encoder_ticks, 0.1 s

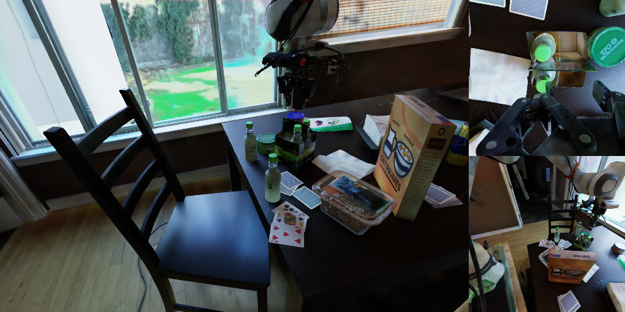R joints -2 38 -8 -85 4 121 64, 701 -114 221, -2 -2 -100, 96 27 -3, 54. Camera 95 396 514, 78 -33 -53, -44 -89 -8
2020,2477,1954,1083,2094,3430,2774,54

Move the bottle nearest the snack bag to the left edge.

2003,2427,1955,993,2105,3482,2737,54
